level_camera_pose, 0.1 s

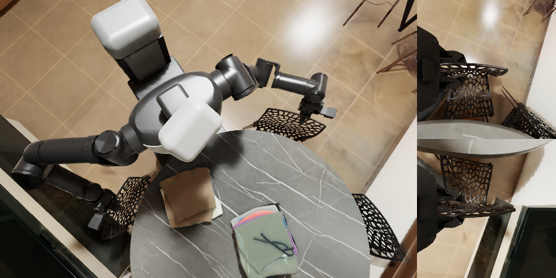R -516 1255 -167, -13 95 -30, -95 -3 32, 25. L 556 1224 352, 24 97 -4, -34 4 -94, 25. Camera 1203, 0 98 18, 100 0 0
R371814208487595470405497532025 L639806338524597496466504406025

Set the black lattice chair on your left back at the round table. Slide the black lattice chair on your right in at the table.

R373814207489595471404497529000 L636807334522597495464503407000
